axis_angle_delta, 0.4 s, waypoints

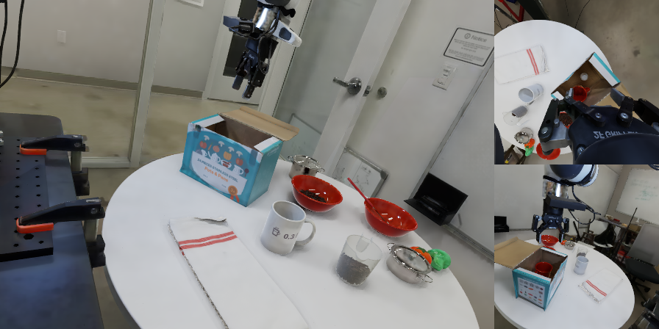R 601 217 267, -16 3 -99, 20 98 -1, 83. Camera 119 -518 474, 56 72 -41, 83 -49 27

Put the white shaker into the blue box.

position: -0.2 0.4 -0.2; rotation: 0.61 0.49 -0.63 1.5; gripper: 8.4
